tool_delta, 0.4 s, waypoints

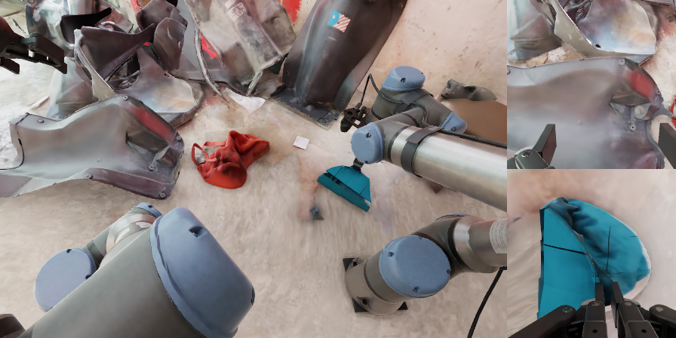R 345 652 454, 1 100 -6, 60 5 80, 9. L -427 335 463, -3 88 47, 100 1 6, 88. Camera 756, 2 83 56, 100 -3 0

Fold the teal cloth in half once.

R497519516501504498492
